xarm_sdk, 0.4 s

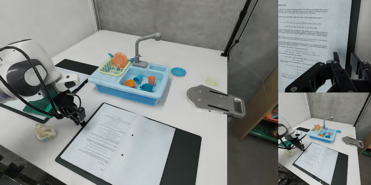R 451 -6 55, -2 -28 -96, 0 96 -28, 28. Camera 223 -369 559, 67 29 -69, 39 -92 0
arm.set_servo_cartesian([450.7, -5.7, 55.0, -163.5, -0.9, 179.7])
arm.set_gripper_position(269)

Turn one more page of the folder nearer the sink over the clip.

arm.set_servo_cartesian([450.2, -4.1, 27.0, -164.1, -0.2, 179.4])
arm.set_gripper_position(274)
